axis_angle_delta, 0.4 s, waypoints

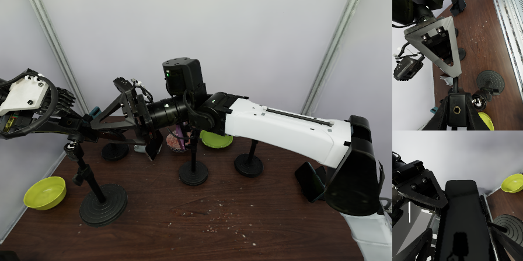R 202 183 343, -38 92 -11, 52 12 -85, 88. L 183 232 376, 37 -55 -74, -84 14 -52, 25. Camera -88 6 583, 77 0 -63, 0 -100 0

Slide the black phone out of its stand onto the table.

right position: 0.0 0.6 0.1; rotation: 0.35 -0.09 -0.93 1.4; gripper: 8.8
left rotation: 0.95 0.19 -0.26 0.1; gripper: 0.0
